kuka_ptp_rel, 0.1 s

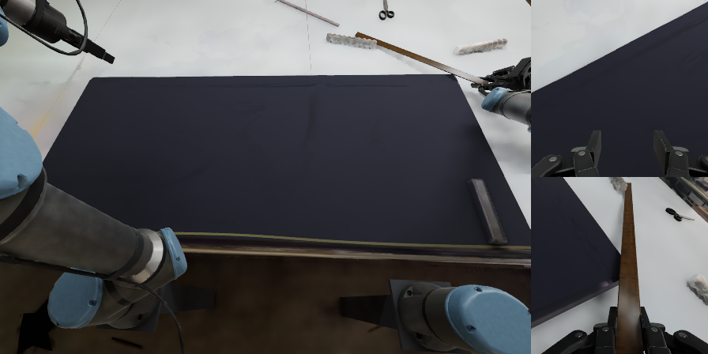R joints -118 -153 -62 -17 133 -77, 817 -779 49, 73 40 -55, 67 -56 49, 24. L joints -57 -92 -95 -69 67 60, 599 501 328, 40 -24 -88, -51 -86 0, 58. Camera 13 -8 726, 47 7 -88, 5 -100 -5

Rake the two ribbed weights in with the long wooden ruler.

R: PTP_REL {A1 0.43, A2 1.39, A3 -3.25, A4 2.70, A5 -0.82, A6 1.28}
R: GRIP(0.4)
L: GRIP(58.4)
